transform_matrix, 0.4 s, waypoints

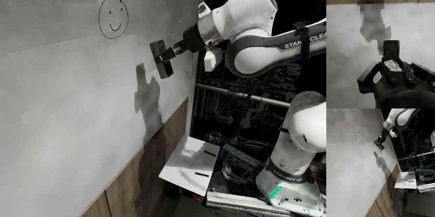R 487 39 519, 84 -1 -55, 2 100 1, 51. Camera 192 615 717, 38 -75 -54, -89 -45 0
matrix: -0.546 0.018 0.837 0.487 0.014 1.000 -0.012 0.039 -0.837 0.005 -0.547 0.519; gripper: 0.051

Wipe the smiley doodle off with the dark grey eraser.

matrix: -0.248 0.023 0.968 0.525 0.007 1.000 -0.023 0.037 -0.969 0.001 -0.248 0.626; gripper: 0.011
